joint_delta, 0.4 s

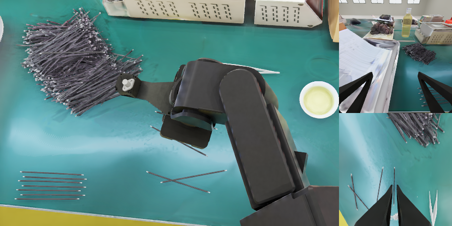R joints -52 11 50 -41 -27 57 58, 537 -91 13, 4 21 -98, 98 -19 0, 9. L joints -5 -5 1 105 6 1 -32, 438 228 94, 93 -1 -38, -1 -100 0, 99. Camera 346 -166 813, 24 12 -96, 10 -99 -10

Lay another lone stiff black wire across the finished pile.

R500502497497498495504491 L501502498500497501500500
